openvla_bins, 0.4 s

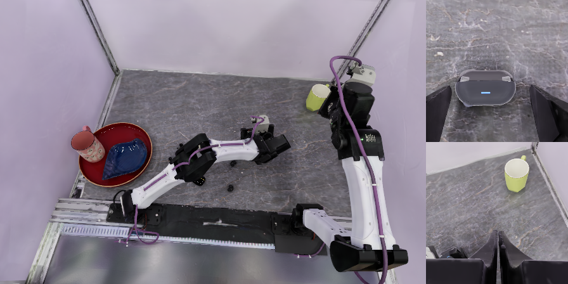R 354 -127 726, 27 -62 74, 94 32 -7, 0. L 173 -26 1034, -12 -57 81, 99 -14 4, 83. Camera 919, 1 -50 -87

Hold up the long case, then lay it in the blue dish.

128 128 128 128 128 128 0 128 130 132 128 128 128 254
